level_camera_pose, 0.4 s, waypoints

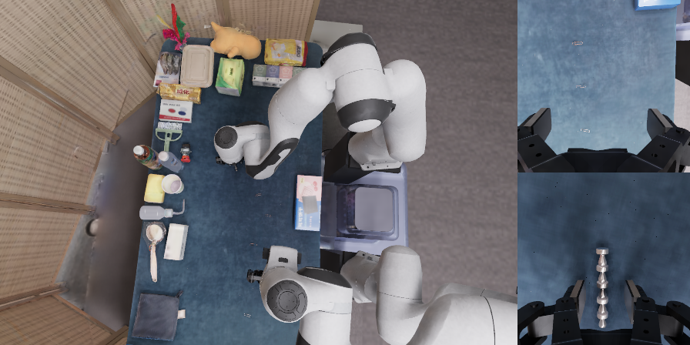R -95 1202 271, 0 100 1, 98 0 20, 36. L 41 899 -127, -3 100 -2, 99 3 -15, 85. Camera 1225, 0 98 18, 100 0 0
R476801318500600501598500520036 L510725218497600498599503485085

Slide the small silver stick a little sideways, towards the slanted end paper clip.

R476801318500600500598500520013
